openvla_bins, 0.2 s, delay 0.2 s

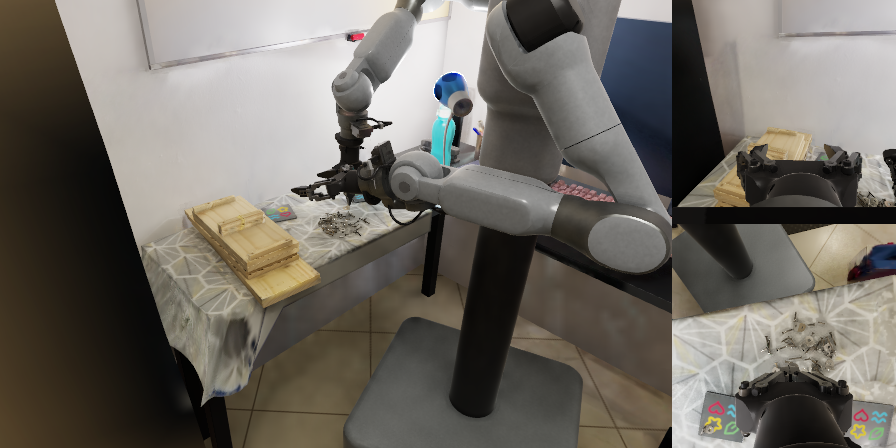R 35 -57 1329, 0 87 50, -87 25 -43, 1. L -65 -92 1081, -76 -5 65, 60 -43 67, 89. Camera 682, 0 -86 -51

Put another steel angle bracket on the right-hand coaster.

151 105 165 123 101 108 0 128 128 128 128 128 128 255
